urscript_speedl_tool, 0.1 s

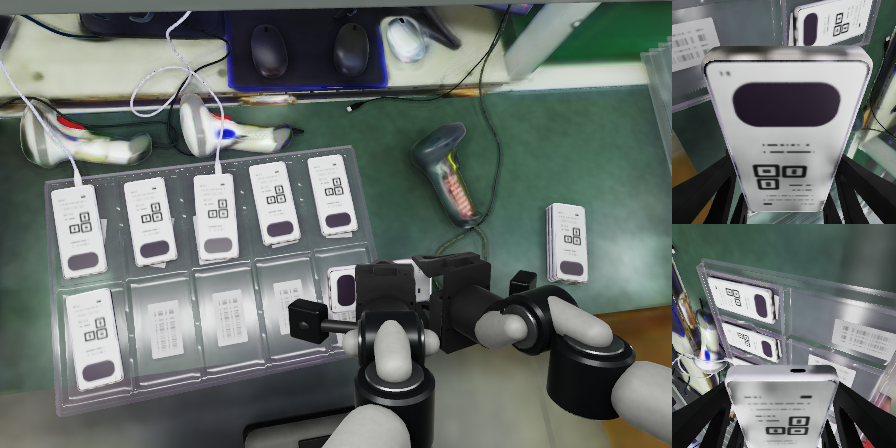R 204 597 85, -33 83 44, 12 50 -86, 62. L 153 598 78, 18 83 52, -12 -51 85, 62. Camera 772, 15 96 26, 99 -15 0

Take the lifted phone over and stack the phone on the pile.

speedl(in_tool([0.002, 0.003, 0.002, 0.00, 0.00, 0.00]), a=5) # right
rq_move(195) # right
speedl(in_tool([0.006, 0.001, 0.003, 0.00, 0.00, 0.00]), a=5) # left
rq_move(180) # left
